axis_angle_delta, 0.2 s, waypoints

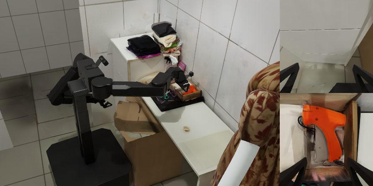R 755 -232 95, 36 -3 -93, -8 -100 0, 73. L 317 264 -204, 85 8 -52, 0 -99 -15, 100. Base. Camera -338 -1623 1239, 38 73 -56, 89 -46 0

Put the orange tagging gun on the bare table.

right position: 0.1 -0.5 -1.3; rotation: -0.04 0.79 -0.61 0.7; gripper: 7.4
left position: 0.0 0.0 0.0
